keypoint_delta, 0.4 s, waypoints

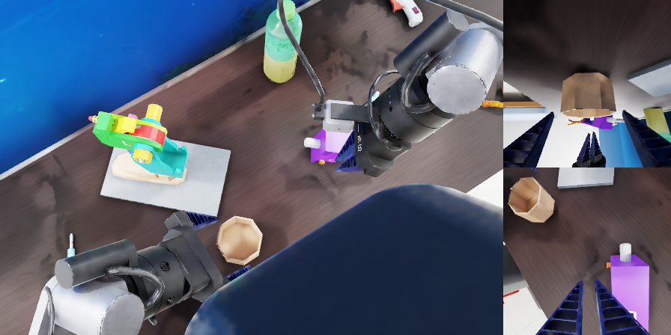R 150 785 247, -48 86 -17, 5 22 97, 18. L -38 812 111, 53 77 35, -55 0 83, 94. Camera 878, 0 96 29, 100 0 0

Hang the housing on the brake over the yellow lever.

R500500500500499496500501504 L509493478515446540472528523
